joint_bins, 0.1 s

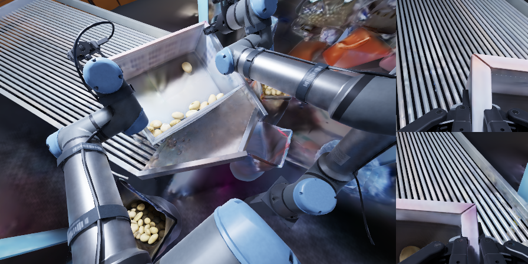R joints -93 -105 -92 -21 92 -1, 747 -421 376, 79 -2 -61, -4 -100 -2, 10. L joints -95 -113 -82 -22 92 -5, 805 58 360, 79 -4 -62, -2 -100 4, 11. Camera 227 93 800, 34 -30 -89, -66 -75 0

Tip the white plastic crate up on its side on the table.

128 125 131 129 130 127 0 128 127 130 128 129 128 0
